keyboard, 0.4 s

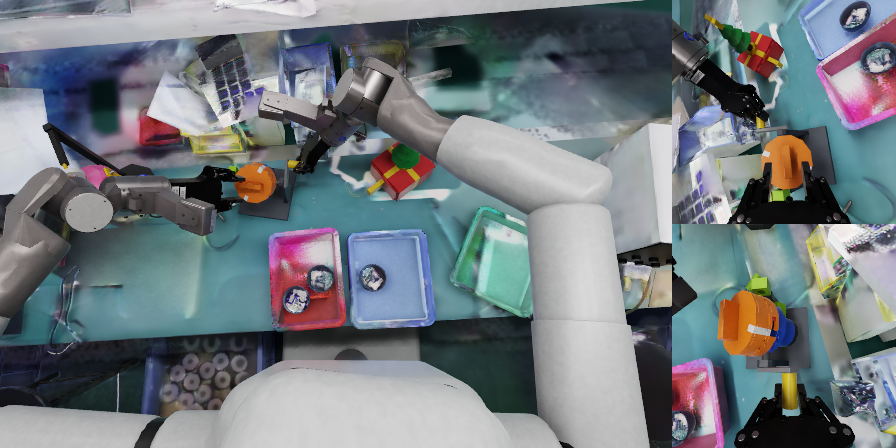R -108 737 342, -52 85 -7, 15 17 97, 18. L -220 666 258, 65 70 30, -20 54 -82, 35. Camera 855, -3 96 27, 100 4 0

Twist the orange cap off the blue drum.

R> x18 L> d3 f7 w3 i1 q1 l2
